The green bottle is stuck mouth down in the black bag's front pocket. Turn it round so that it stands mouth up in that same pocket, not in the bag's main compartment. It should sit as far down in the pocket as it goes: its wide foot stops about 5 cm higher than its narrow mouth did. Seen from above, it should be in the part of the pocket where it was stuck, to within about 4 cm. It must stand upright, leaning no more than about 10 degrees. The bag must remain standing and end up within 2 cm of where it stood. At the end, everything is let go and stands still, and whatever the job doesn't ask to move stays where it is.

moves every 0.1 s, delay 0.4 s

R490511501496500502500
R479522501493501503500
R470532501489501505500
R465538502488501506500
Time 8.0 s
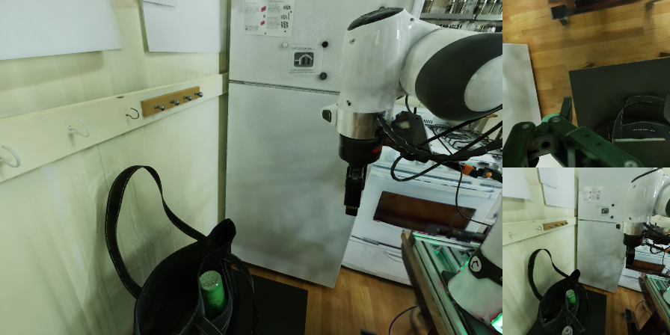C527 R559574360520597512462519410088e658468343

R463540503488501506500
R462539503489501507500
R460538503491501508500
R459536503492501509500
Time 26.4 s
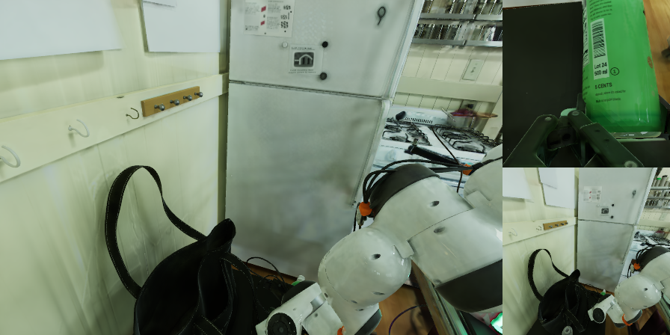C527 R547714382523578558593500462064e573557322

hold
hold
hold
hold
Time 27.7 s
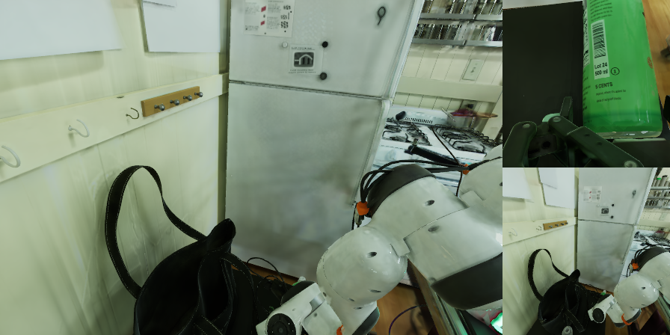C527 R547715383524578558592500461088e573558323

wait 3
R499484498500501501500
R498470495499503502500
R499463495497508505500
R501462495495513508500
R505468498493518511500
R509475501491522514500
R511482505490524514500
R513486506489526514500
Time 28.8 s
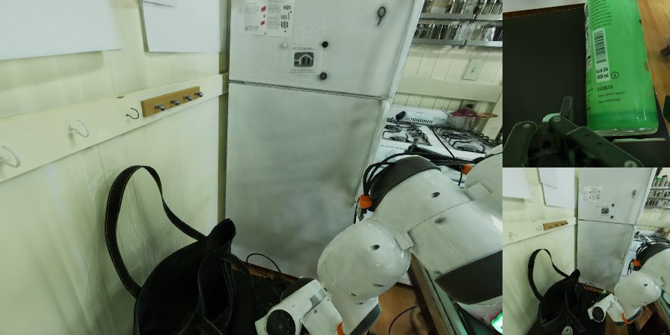C527 R546709382524579557591502459087e572553323

R512489505489527514500
R511489504489527514500
R509489504490527513500
R509489504490527512500
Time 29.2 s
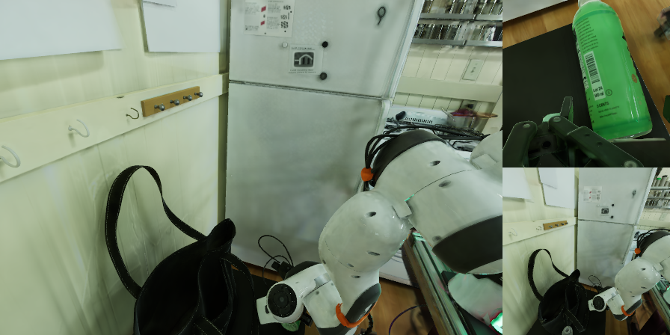C527 R547702384525584549581510442087e571544327

R508490505490528511500
R507490506491528511500
R506490508491529510500
R506491508492529510500
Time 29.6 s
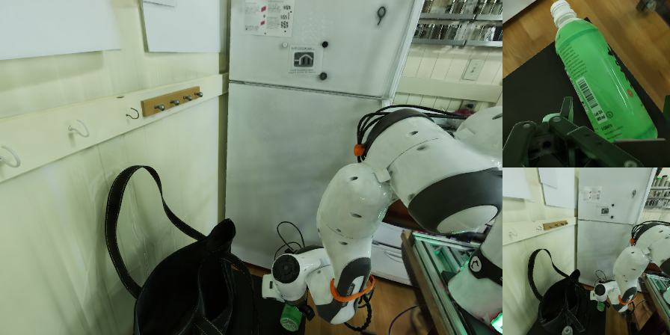C527 R551700388526590535562513423087e569538338

R506492509492529509500
R505492509492528509500
R505493510493529508500
R504493510493529508500
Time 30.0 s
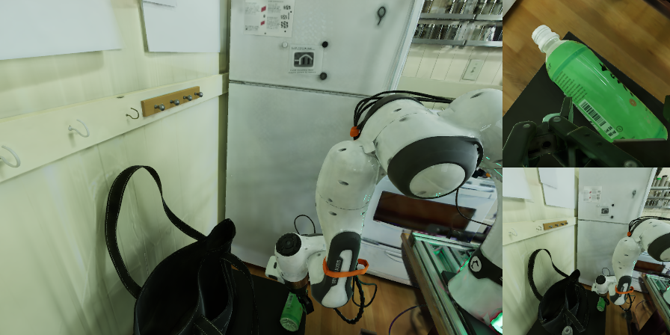C527 R554699391527594522538511408087e569533352

R504494511493529507500
R504494511493529506500
R503495511494529505500
R503495511493529504500
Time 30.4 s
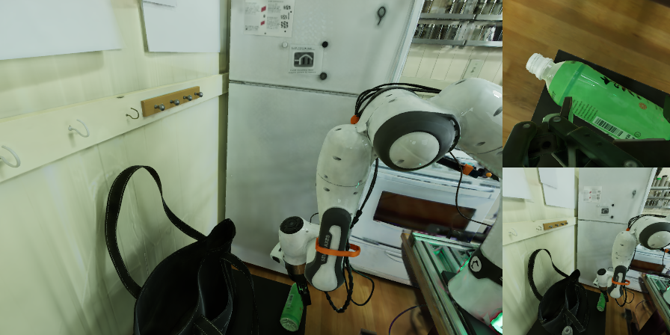C527 R557698395525596508511506401087e572529366

R503496510493529503500
R502497510492530502500
R501498511492530501500
R500498511492530501500
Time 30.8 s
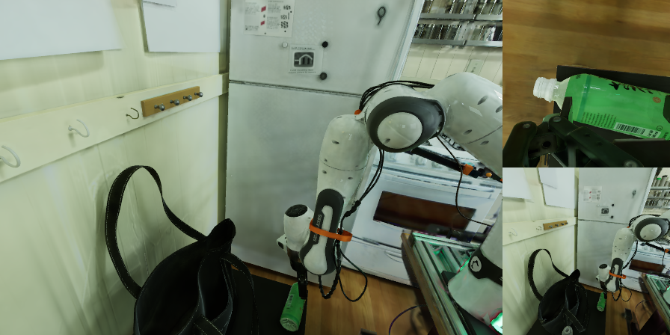C527 R559697399522598496483500401087e576528379

R498499511492529501500
R498500511492529500500
R498502511491529500500
R497504511491530499500
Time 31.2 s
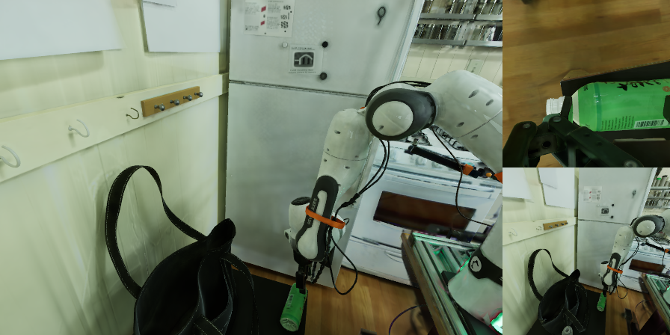C527 R561697403518597485456494410087e581527389

R497506510490530499500
R496508510490529499500
R496509510490529499500
R495509510490529498500
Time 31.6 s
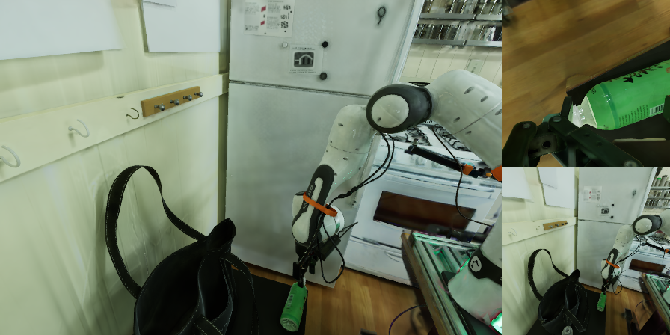C527 R562696406513596474433489426087e587527397

R495509509489529498500
R494509509489529498500
R494509509489529497500
R494509509488529497500
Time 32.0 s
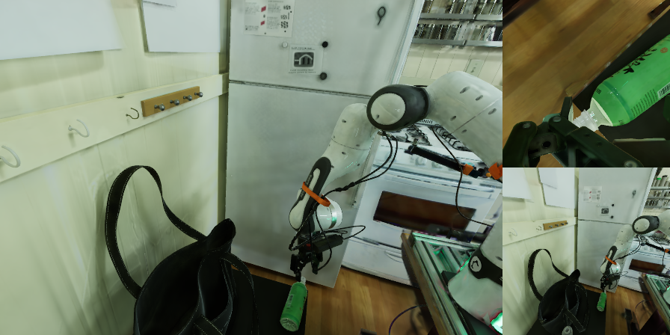C527 R563696409507593463416485448087e592529404

R494509509487528497500
R494509509487528497500
R494510510487528497500
R493510510486528497500
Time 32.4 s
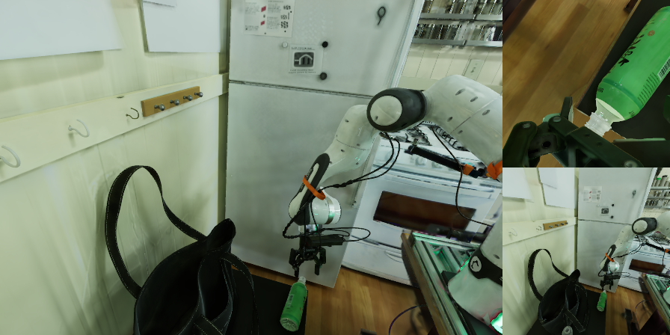C527 R563697411499589454405485474087e596532409

R493509509485527496500
R493509509485527496500
R493509509484527496500
R493509510484527496500
